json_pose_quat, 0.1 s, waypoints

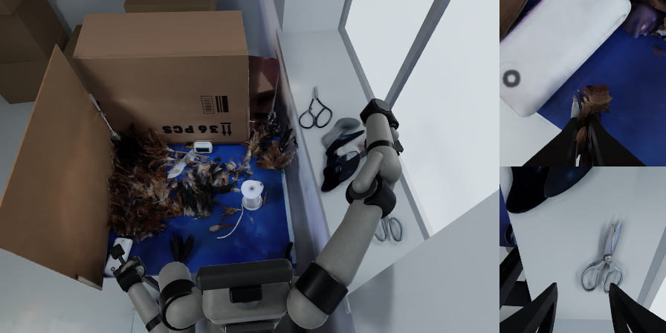R 386 -465 415, -9 0 -100, 4 -100 0, 43. L 223 453 44, 43 27 -86, 52 -85 -1, 10. Camera -136 -5 1282, 53 -4 -85, -9 -100 -1
{"right": {"position": [0.386, -0.465, 0.415], "rotation": [0.000, -0.999, -0.019, 0.046], "gripper": 0.043}, "left": {"position": [0.223, 0.453, 0.044], "rotation": [0.076, -0.928, -0.260, -0.255], "gripper": 0.010}}

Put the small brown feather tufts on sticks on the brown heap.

{"right": {"rotation": [0.000, -0.999, -0.019, 0.045], "gripper": 0.044}, "left": {"position": [0.273, 0.457, 0.108], "rotation": [0.051, -0.957, -0.147, -0.244], "gripper": 0.000}}
